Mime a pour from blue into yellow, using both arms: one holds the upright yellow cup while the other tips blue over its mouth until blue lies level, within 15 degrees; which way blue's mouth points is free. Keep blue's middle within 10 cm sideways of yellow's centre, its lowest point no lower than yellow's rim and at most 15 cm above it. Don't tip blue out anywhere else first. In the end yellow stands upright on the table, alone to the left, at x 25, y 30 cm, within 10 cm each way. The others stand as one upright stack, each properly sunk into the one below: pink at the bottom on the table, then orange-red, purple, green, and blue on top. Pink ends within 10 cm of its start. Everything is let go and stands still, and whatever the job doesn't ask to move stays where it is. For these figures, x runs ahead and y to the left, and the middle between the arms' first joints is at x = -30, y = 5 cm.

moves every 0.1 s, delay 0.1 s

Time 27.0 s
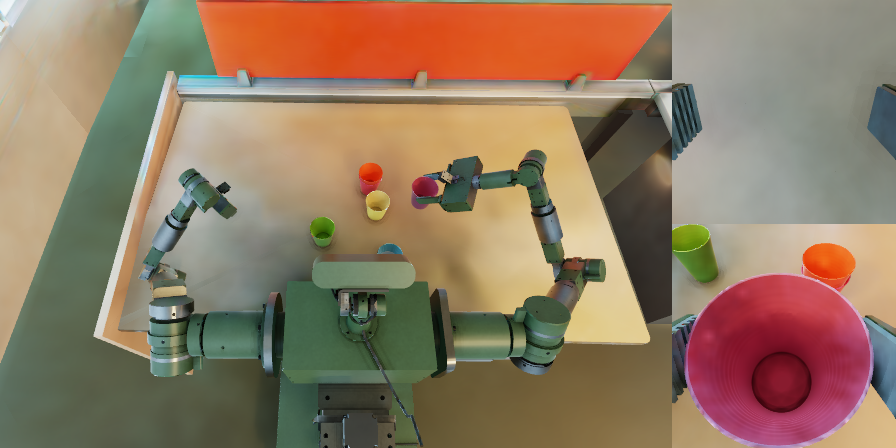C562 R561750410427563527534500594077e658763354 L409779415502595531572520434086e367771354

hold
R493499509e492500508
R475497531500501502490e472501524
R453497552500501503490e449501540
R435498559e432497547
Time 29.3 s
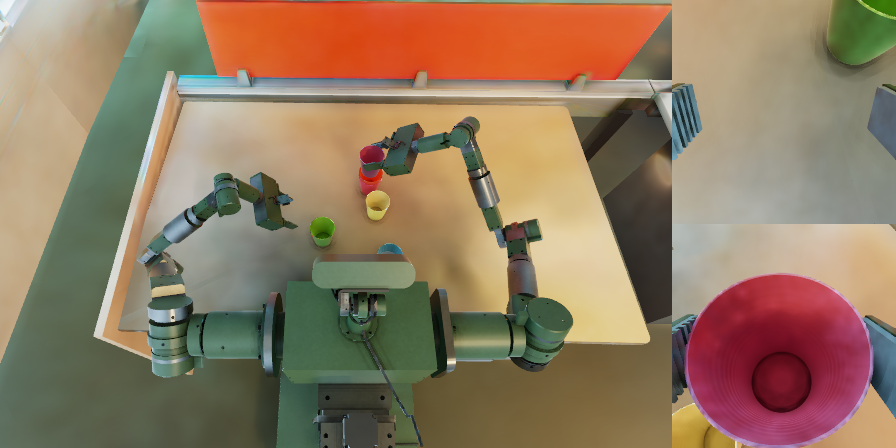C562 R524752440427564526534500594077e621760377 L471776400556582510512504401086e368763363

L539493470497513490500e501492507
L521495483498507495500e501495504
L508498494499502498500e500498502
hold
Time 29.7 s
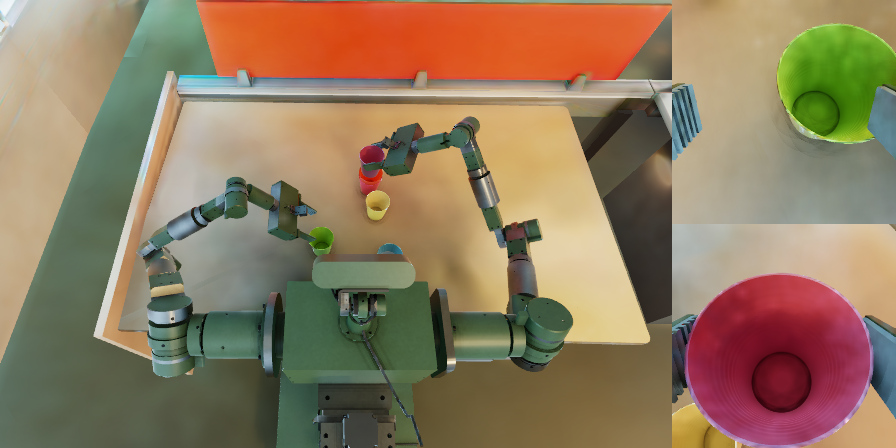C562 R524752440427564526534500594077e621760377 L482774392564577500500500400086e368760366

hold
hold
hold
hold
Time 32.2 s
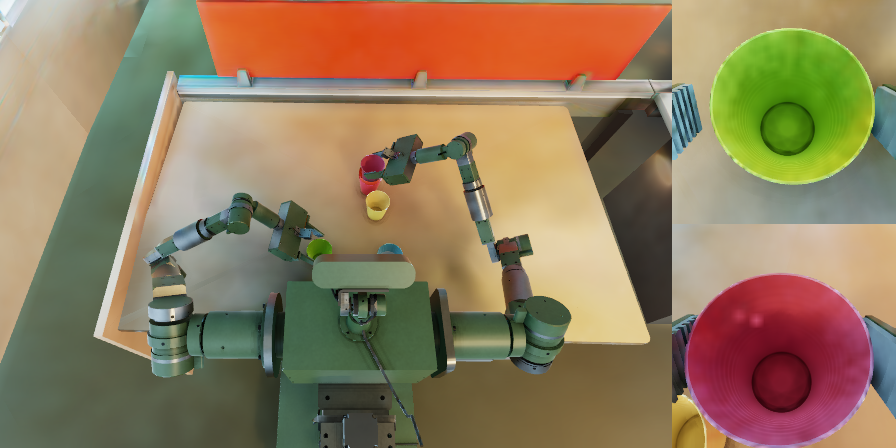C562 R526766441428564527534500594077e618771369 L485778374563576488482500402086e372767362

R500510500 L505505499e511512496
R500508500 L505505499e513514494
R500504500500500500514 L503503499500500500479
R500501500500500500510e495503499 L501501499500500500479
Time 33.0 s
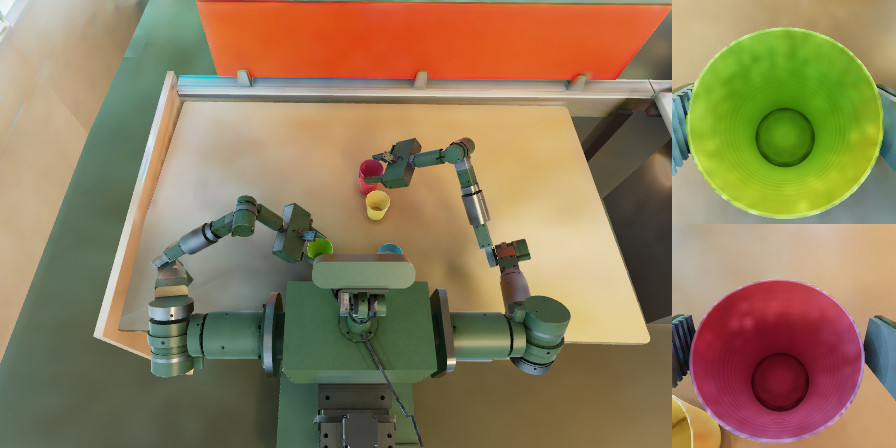C562 R526770441428563527534499594087e617773367 L487781373563576488481500402078e376770363

R503491499 L501484501
R505483498 L502467502
R507478498 L504458507
R508477497 L505457509
R508476498 L508456513
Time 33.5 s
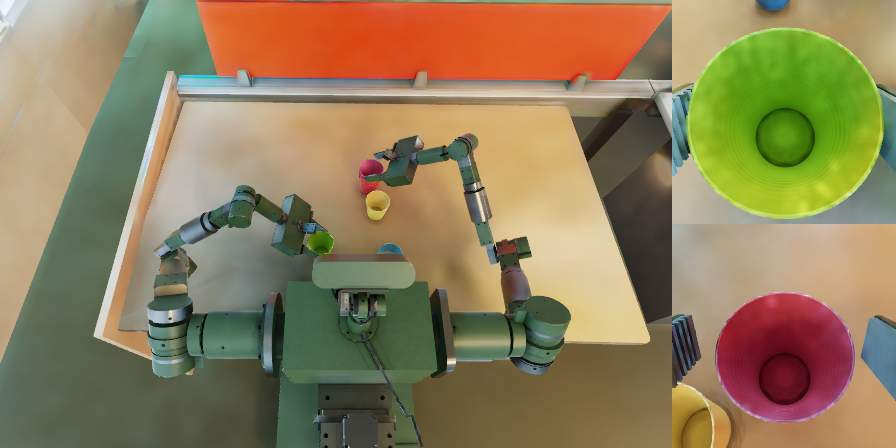C562 R528763439428564526534500594087e617771369 L488766375563577488482499402077e380762371

R508475498e495492508 L510455516
R507475498e492492508 L512457519
R506476498 L513460520
R503486499 L507478512
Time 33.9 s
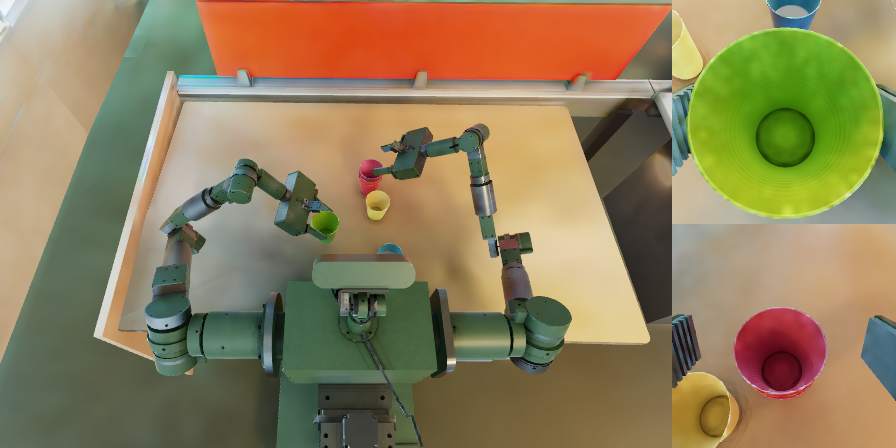C562 R532753438428564527535500594087e617767372 L493748383563577488482500402077e386750380

R501496500 L502494503
hold
hold
hold
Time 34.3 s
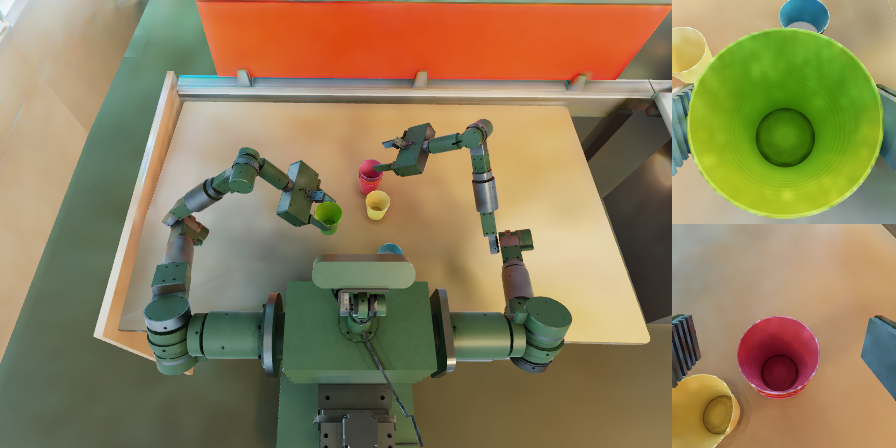C562 R532750439428564527534499594087e619767372 L494746385564576489482501402077e388746383

R503503496501500501500e507503496
R510510485504497502500e525512485
R517521468507493503500e546520470
R520530447508490504500e564523454
R520536425505488505500e573520440
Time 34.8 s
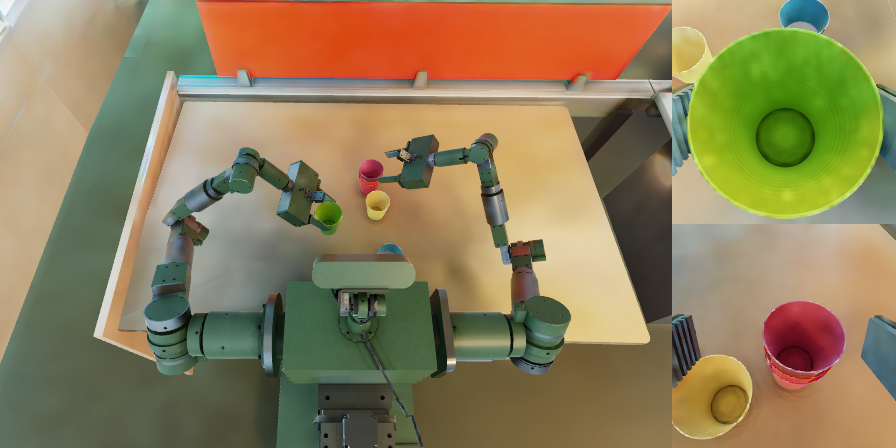C562 R536757424422557525525491596087e634772360 L494746385564576489482501402077e388746383

R517537407501486506500e574512432
R516534397497486507500e571501428
R512527397494487506500e561493433
R510517416493491505500e545489447
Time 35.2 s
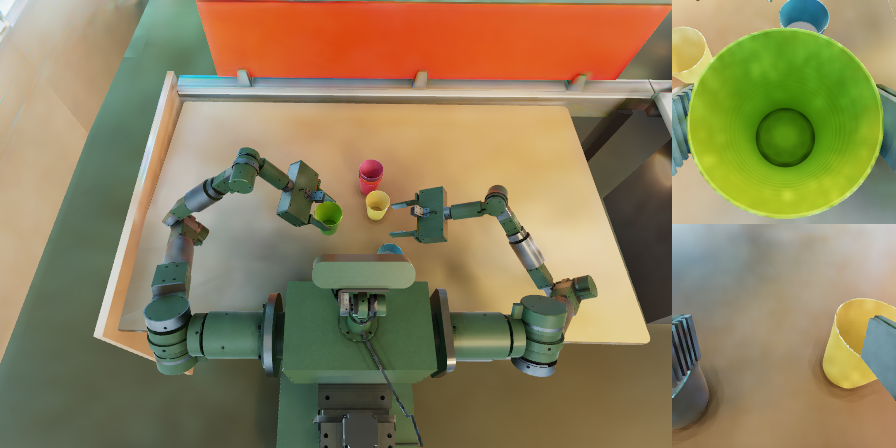C562 R541769387414549509507494600087e659775338 L494746385564576489482501402077e388746383

R505507448494495504500e525491468
R503503481497499501500e510496487
R501501497
hold
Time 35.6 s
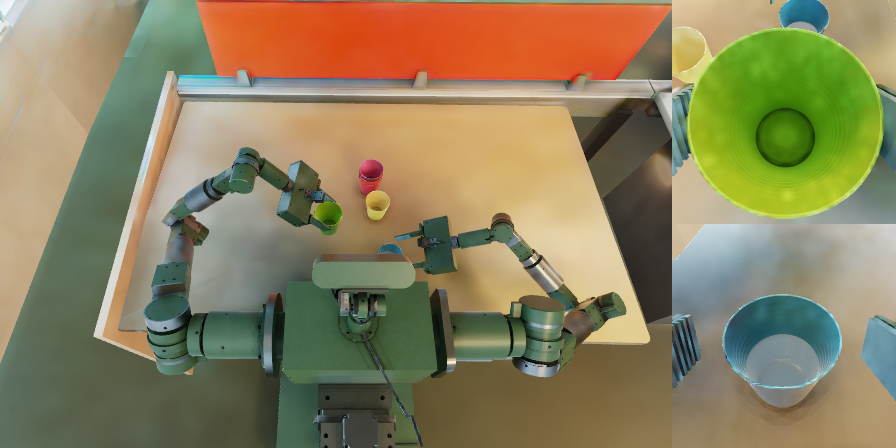C562 R544773369412547500501500600087e670772324 L494746385564576489482501402077e389747383

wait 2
L505498508500498500490e505499502
L518496529500493499490e517499505
L533494553500487497490e531499508
L544493570500482497490e544497510
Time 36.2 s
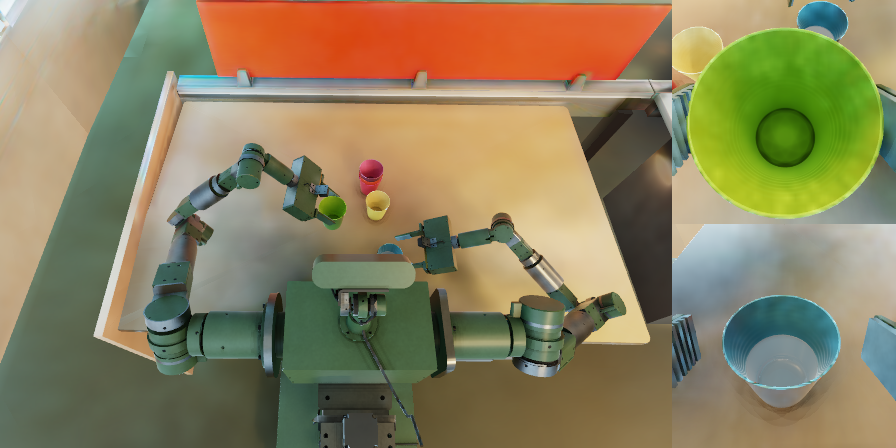C562 R544773369412547500501500600087e670772324 L501746396565576495492500400077e396746385

L548495577499480498490e553494510
L547499576499480500490e556492508
L543503568500481501490e556490505
L536506554500484502490e549491502
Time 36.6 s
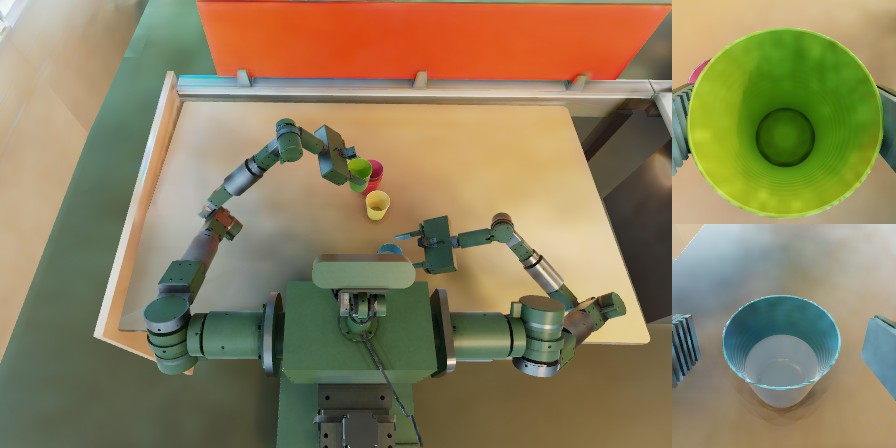C562 R544773369412547501501500600087e670772324 L521746429564575514523499403077e416744388

L528506539500489503490e539491500
L517504521500494502490e524494500
L507502507e508498499
L502500501
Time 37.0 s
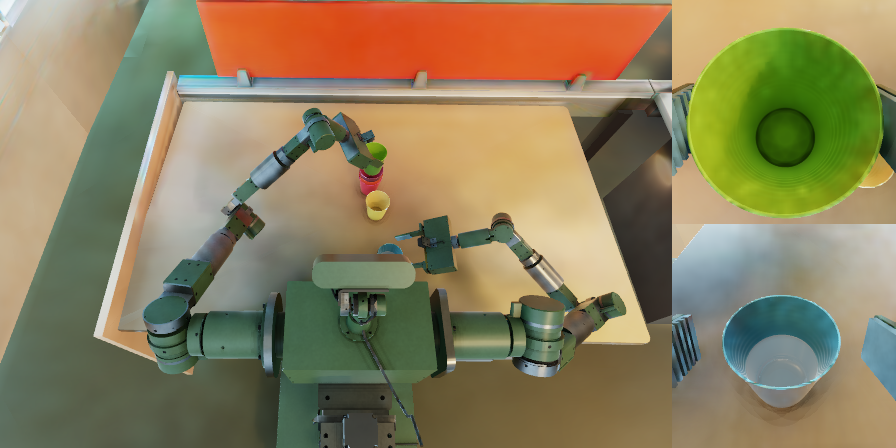C562 R544773369412547501501500600087e670772324 L529747440560577521533500406077e429741388

hold
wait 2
R499502500 L500506500
R498505501 L499511500
R496506501 L499513499
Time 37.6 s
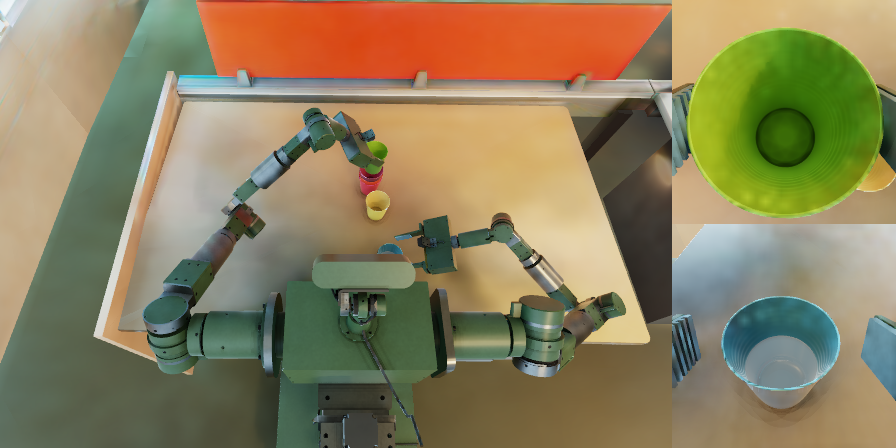C562 R543773369411546501501500600087e670773324 L529748440561577521533500406077e429742388

R495505500 L500514500
R495505500 L500514500
R495505500 L500514500
R495505500 L500513500
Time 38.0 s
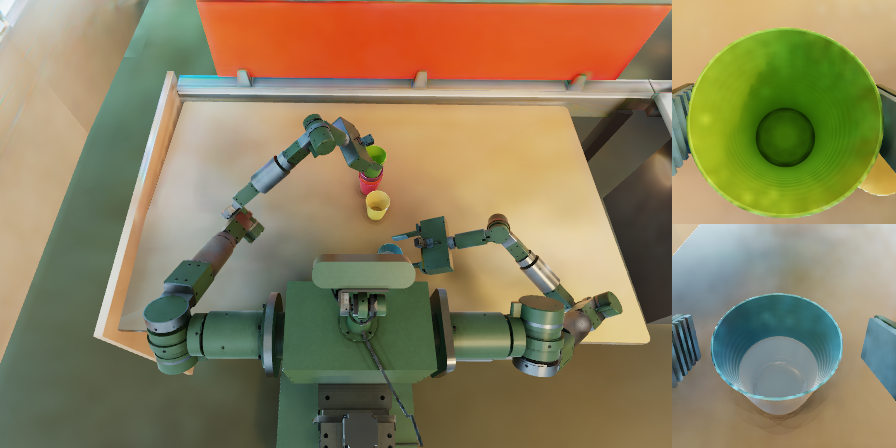C562 R541775369411546501501500600087e668774325 L529754440560577521534500406077e428746387

R495505500 L500513500
R496505499 L500514500
R496505499 L500514500
R495505500 L500513500
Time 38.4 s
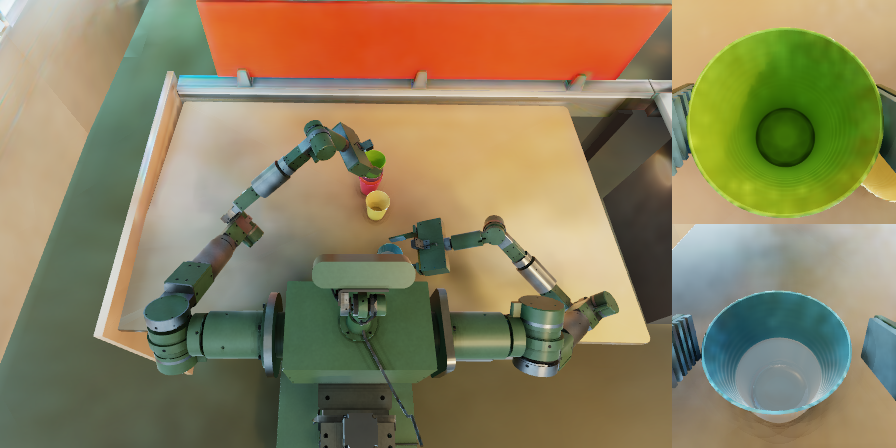C562 R539777369411546501501500600087e667775325 L529760440560577521534500406077e427749385

R495505500 L500514500
R495505500 L500511500
R495505500 L499507500
R497502500500500500479 L500504500500500500514
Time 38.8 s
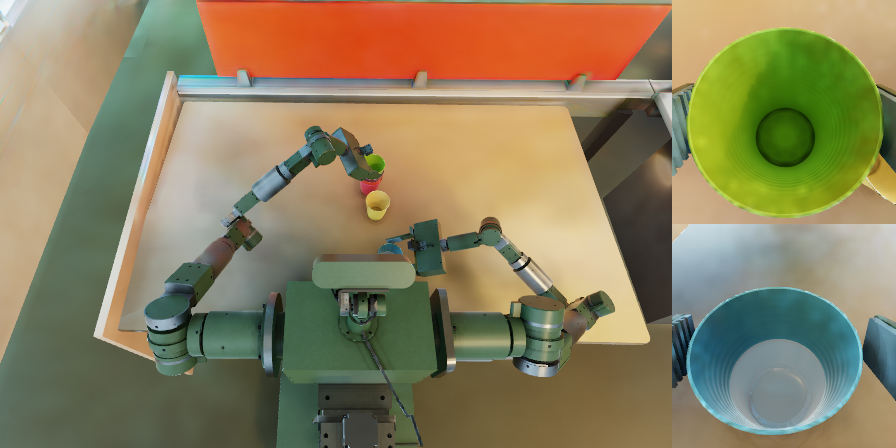C562 R537779369411546501501500600087e665776325 L529764440561577521534500406077e426752384

R499500500500500500479 L500501500500500500510
R500500500500500500489
R500501500500500500489
R500501500500500500489
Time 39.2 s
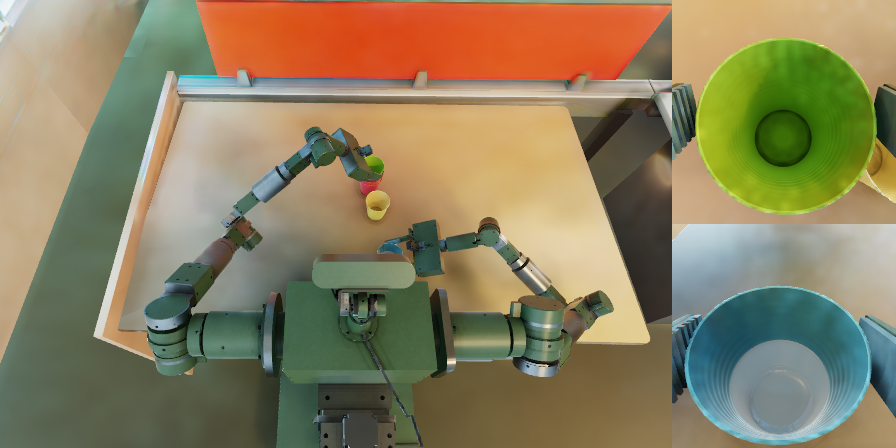C562 R537780369411546501501500600078e665776327 L529765440561577522534500406087e426752384

hold
R500480502 L496490498
R500460504 L492480497
R500450512 L490474497
R499447517 L490470497
R499450522 L491471497
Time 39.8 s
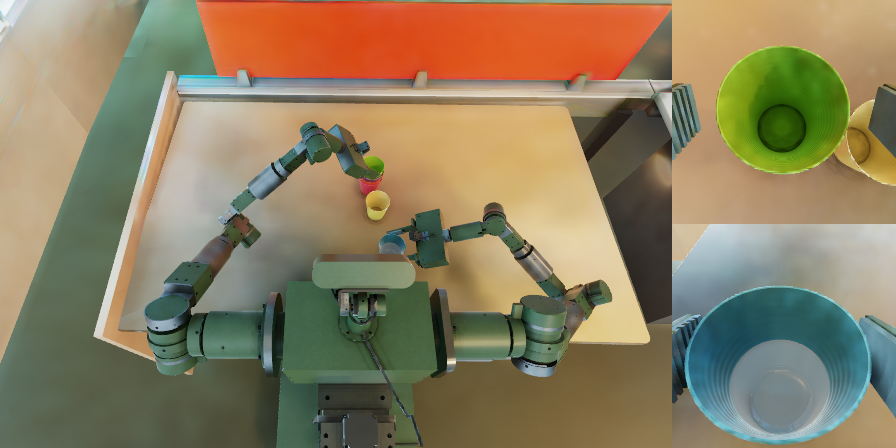C562 R537762373412547500501501600078e663771338 L525756439560577521533500406087e425748386

R499451527 L491471497
R499472516 L495484499
R499493503 L499496500
hold
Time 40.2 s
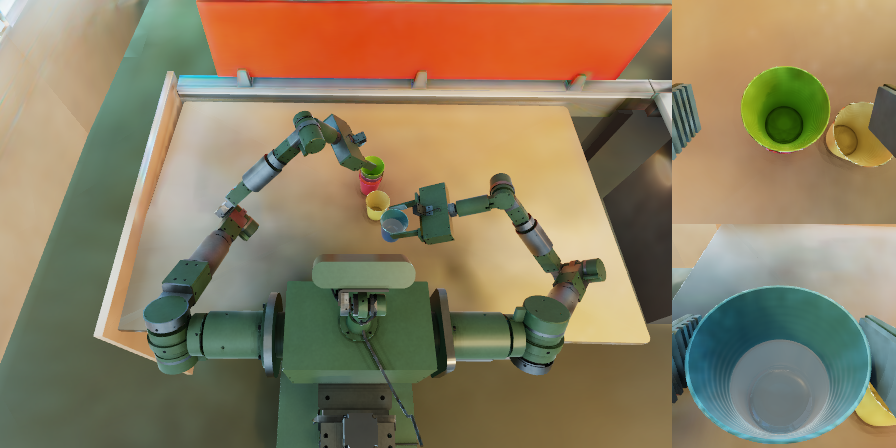C562 R537749380412547501501499600078e660765350 L523747438560577522533501406087e424744388

hold
hold
L501504493500503500500e498504498
L505513476501513499500e495514494
L509522457502522497500e491525490
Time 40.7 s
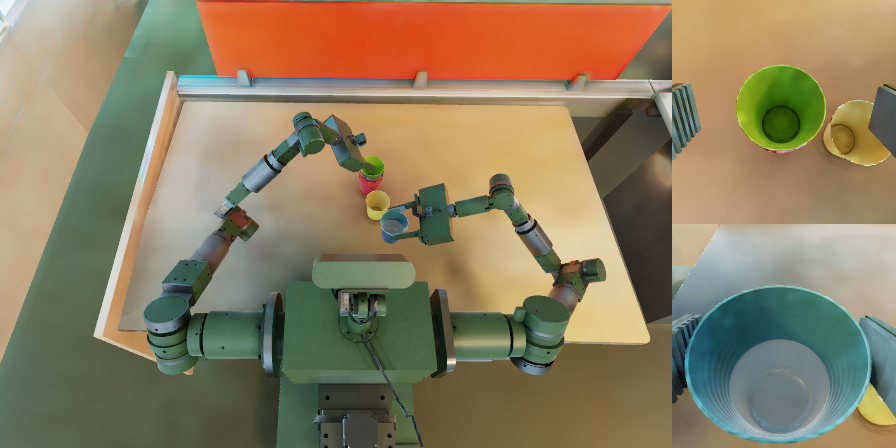C562 R537749380412547501501499600078e660766350 L523749434562576517525501403087e423747386

L509526446502525496500e489529487
L506522449502523496500e491527487
L503514466501515496500e494518491
L501506486501506498500e497508496
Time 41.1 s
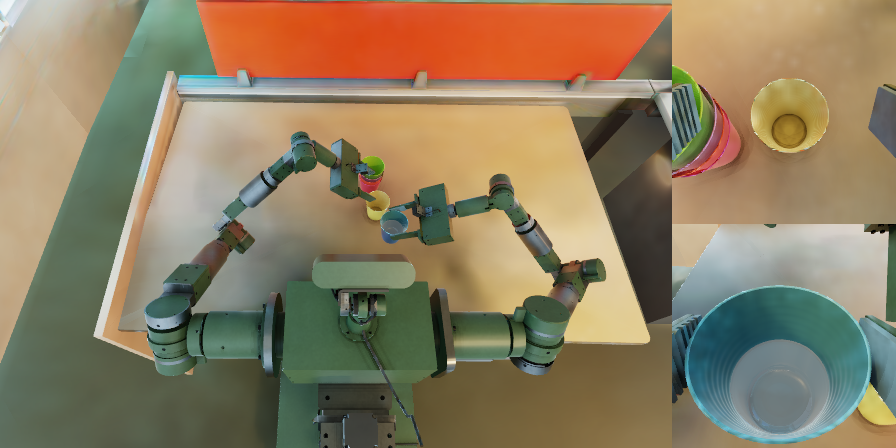C562 R537749380412547501501499600078e660766350 L526758414569572498494504400087e420756383

L500501498
hold
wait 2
L500504501499500499500e496502499
L498515503498498495500e483510494
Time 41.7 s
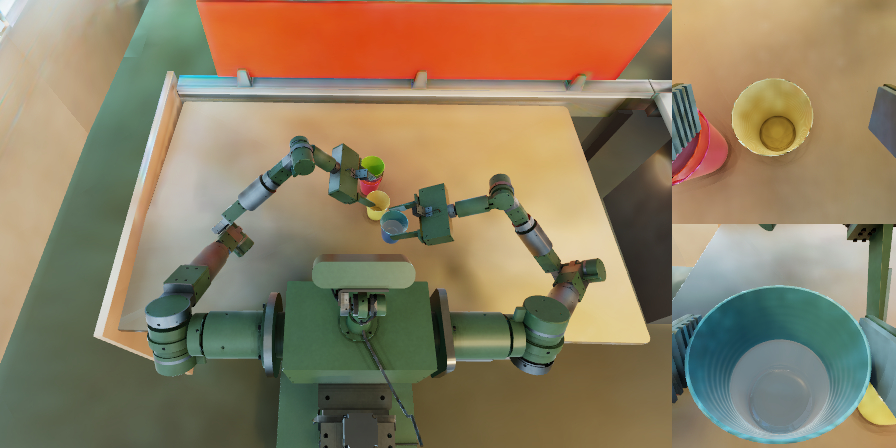C562 R537749380412547501501499600078e660766350 L526759413570571498492504400087e416759381

L494526505498496492500e469518488
L489534504497496491500e462522484
L488531503497496492500e465519484
L491521502498496495500e477511489
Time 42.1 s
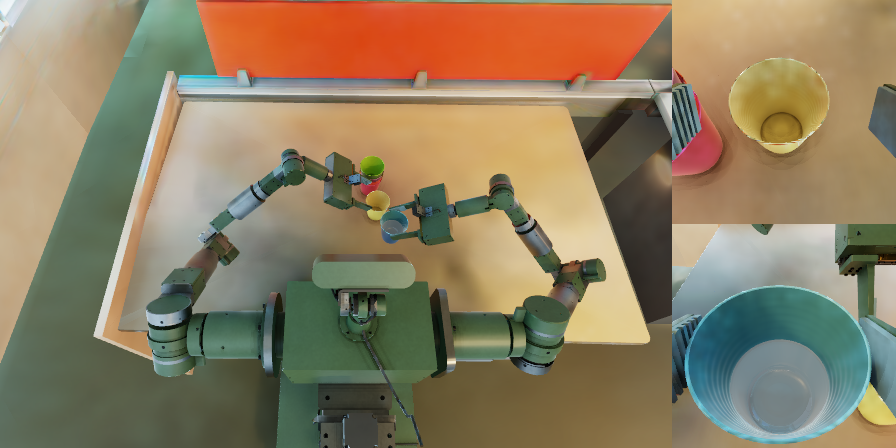C562 R537749380412547501501499600078e660766350 L523771416579562500499501400087e406764377

L496509501e491504495
L499502500
hold
hold
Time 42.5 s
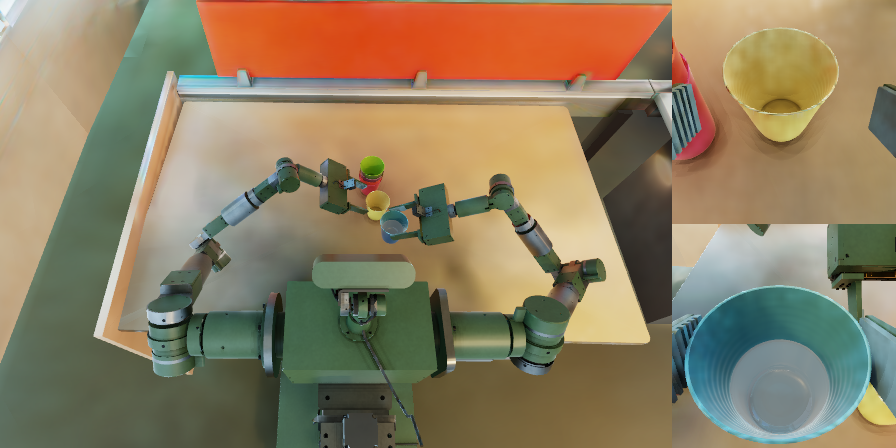C562 R537749380412547501501499600078e660766350 L522774415580560500500500400087e402767374

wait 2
L502505500
L504510499
L504512499
L504513499
L505512500
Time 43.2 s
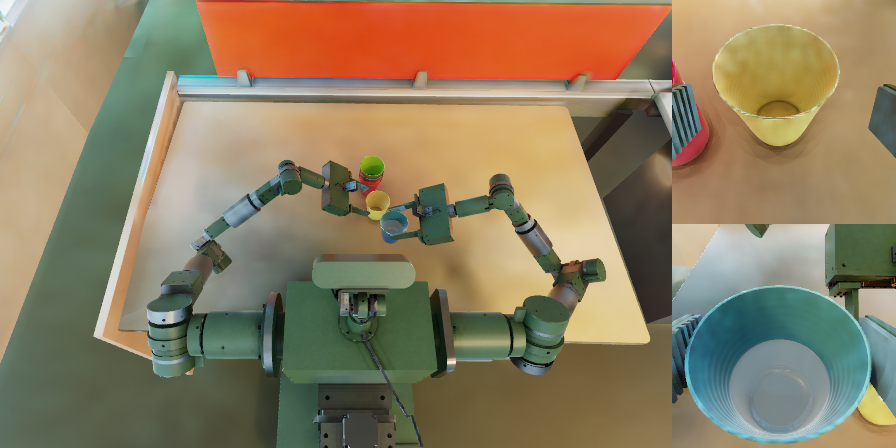C562 R537749380412547501501499600078e660766350 L524777415580560500500500400087e403769373

L505512500
L506511500
L507510500
L509509500e513507495
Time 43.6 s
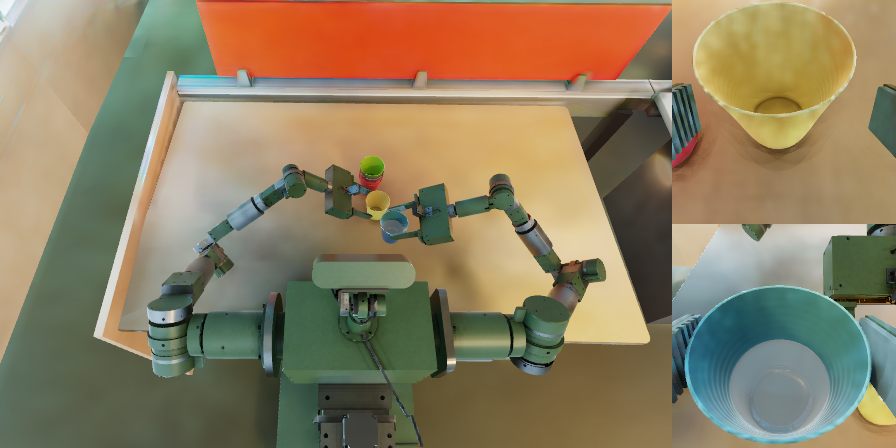C562 R537749380412547501501499600078e660766350 L526782415580560500500500400087e405771372

L510508499e514508495
L512506499
L512504500
L512502500
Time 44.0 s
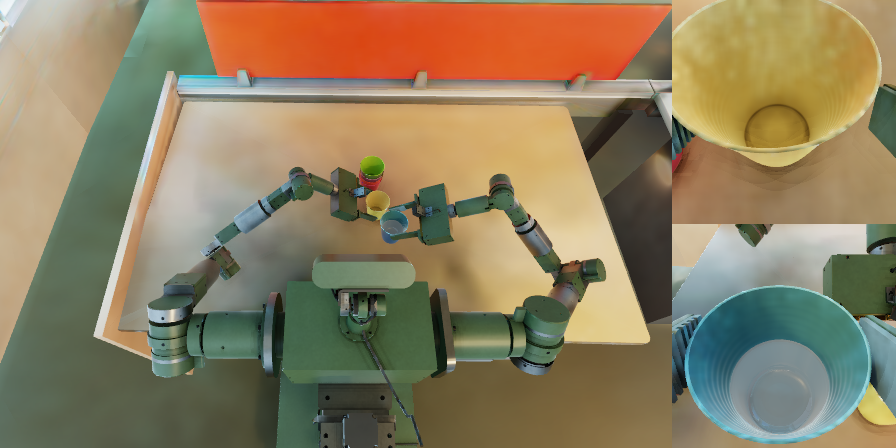C562 R537749380412547501501499600078e660766350 L531785415580560500500500400087e409773371

L512501500
L507501500
L502500500500500500474e506503497
L501500500500500500474e505503497
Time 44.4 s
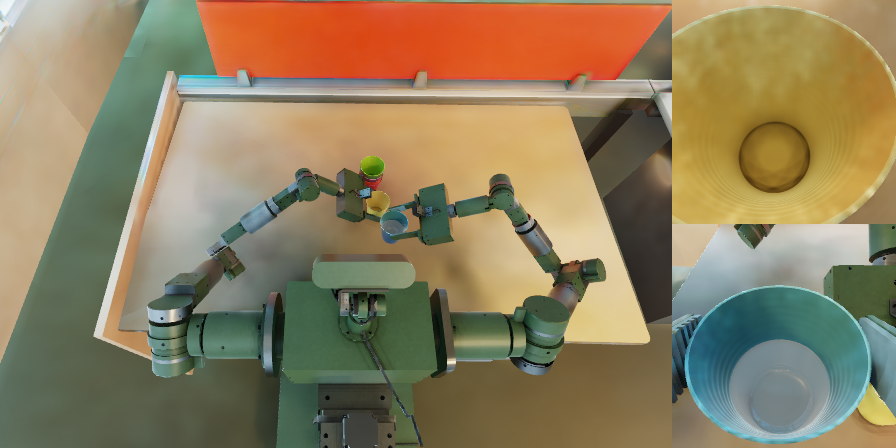C562 R537749380412547501501499600078e660766350 L534785415580560500500500400081e412773371

L501501499500500500487
L500500500500500500488
L500500500500500500488
L500479500
L500458500
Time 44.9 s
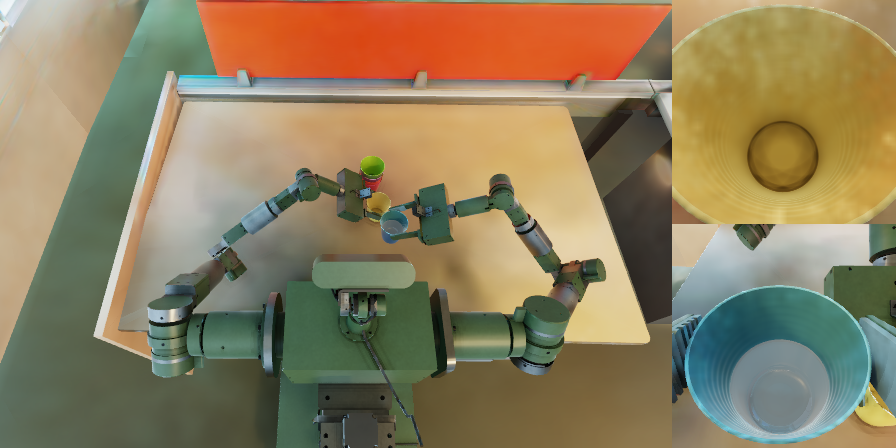C562 R537749380412547501501499600078e660766350 L534784414579561499500499400074e414772371

L500471501
L500493501
hold
hold
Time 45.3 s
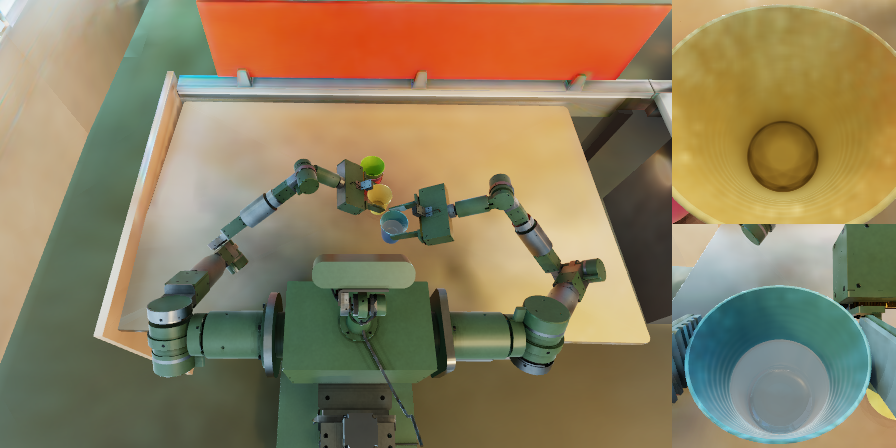C562 R537749380412547501501499600078e658766351 L535774415580560501500501400074e414769374

hold
R499496511501502500490e494501505
R498487537503507499490e480503517
R497476565504513499490e463504528
R497468578503518500490e452504534
R499468576500519501490e449502532
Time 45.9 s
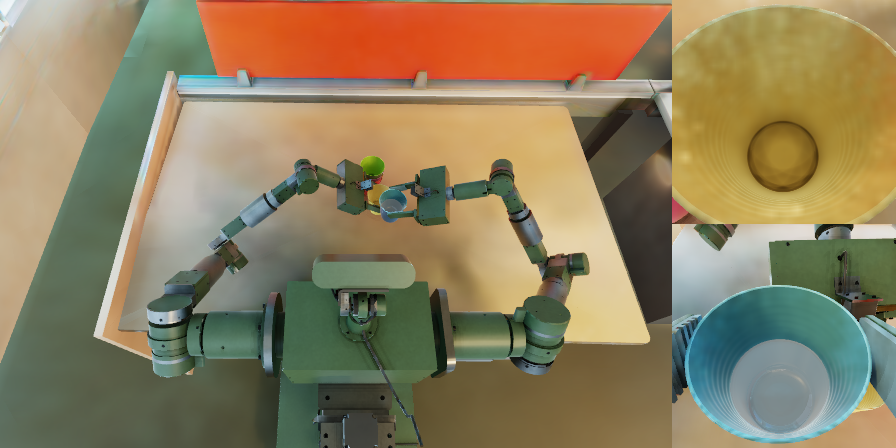C562 R536741404414548519519496598078e647767359 L535774415580560501500501400074e414769374

R500472562497516502490e454499526
R500483536497509502490e469499516
R500493513499503501490e487500506
R500499502
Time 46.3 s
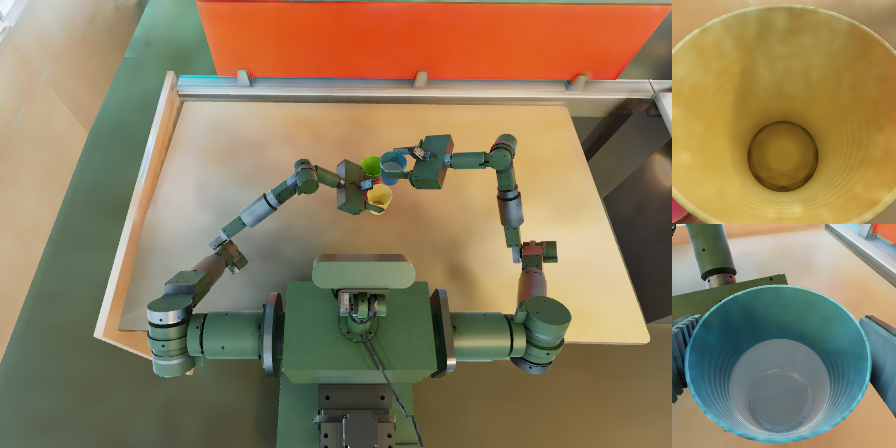C562 R537734422417547530535500594078e633767367 L535774415580560501500501400074e414769374

hold
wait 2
R500500500510494496490
R500500500521488492490
R500500500528484490490
